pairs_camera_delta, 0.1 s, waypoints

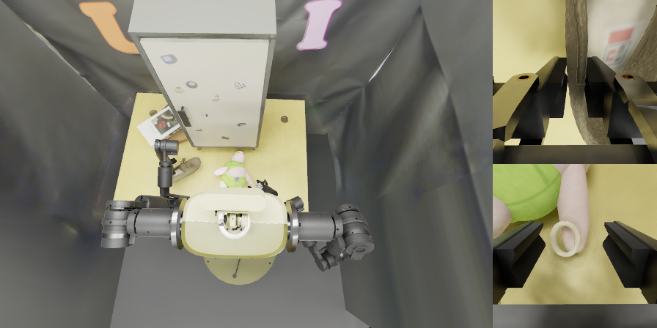R 45 124 1387, -39 -26 88, 82 -54 20, 51. L -451 47 1384, -13 39 91, 64 73 -23, 14. Camera 1421, 1 -31 -95

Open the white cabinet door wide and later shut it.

R: position x=-31 y=-52 z=-26 rotation rx=+3.3 ry=-4.6 rz=+2.5 grip=+1 | L: rotation rx=+0.1 ry=+0.0 rz=-0.1 grip=-14
